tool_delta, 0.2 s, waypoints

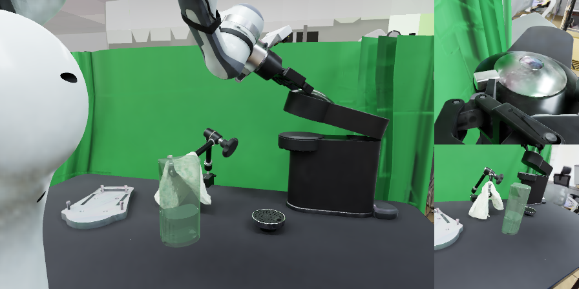R 260 16 873, 84 51 18, 18 4 -98, 83. Camera 388, 0 20 98, 100 0 0

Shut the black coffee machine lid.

R445492502498497499499
